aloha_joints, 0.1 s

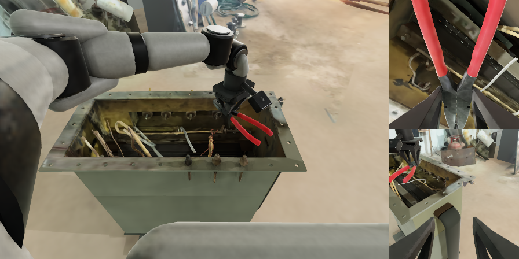R joints -30 110 -70 -95 99 -52 -74, 370 -440 782, 69 71 -17, 72 -70 0, 41. L joints -71 21 -68 -91 -17 9 -81, 513 -44 708, 5 -1 -100, -62 79 -4, 32. Torso joints 500. Base. Camera 63 59 1086, 70 0 -72, 1 -100 0
[-1.247, 0.360, -1.191, -1.583, -0.302, 0.149, -1.413, 0.35, -0.529, 1.919, -1.224, -1.654, 1.720, -0.902, -1.287, 0.45, 0.500, 0.000, 0.000, 0.000]

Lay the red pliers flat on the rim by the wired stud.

[-1.270, 0.286, -1.213, -1.514, -0.296, 0.066, -1.410, 0.00, -0.529, 1.919, -1.224, -1.654, 1.720, -0.902, -1.287, 0.47, 0.500, 0.000, 0.000, -0.001]
